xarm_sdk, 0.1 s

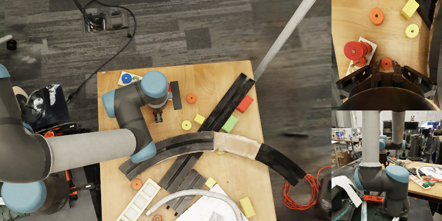R 435 204 20, 0 0 -100, -8 -100 0, 36. Camera 394 -101 1181, 6 25 -97, 98 -22 0
arm.set_servo_cartesian([435.3, 203.5, 19.8, 179.9, 0.1, -4.5])
arm.set_gripper_position(364)

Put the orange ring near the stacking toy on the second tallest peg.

arm.set_servo_cartesian([435.4, 203.5, 22.6, 180.2, 0.0, -4.5])
arm.set_gripper_position(3)
